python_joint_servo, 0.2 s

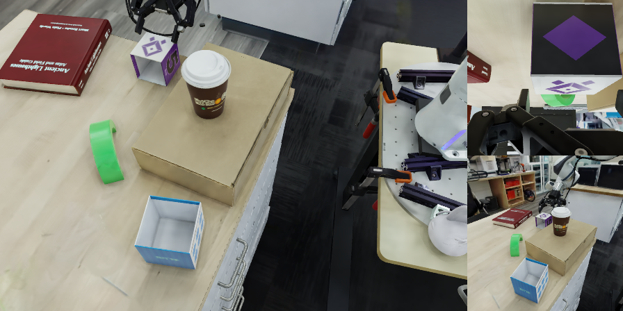R joints -24 45 11 -82 50 108 -123, 708 -7 93, 11 80 -59, -99 14 0, 88. Camera 387 614 647, 11 -53 -84, -98 -21 0
arm.servo_j([-0.426, 0.782, 0.187, -1.438, 0.875, 1.883, -2.142])
arm.gripper.move(0.088)

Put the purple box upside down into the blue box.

arm.servo_j([-0.343, 0.706, 0.140, -1.480, 0.774, 1.966, -2.050])
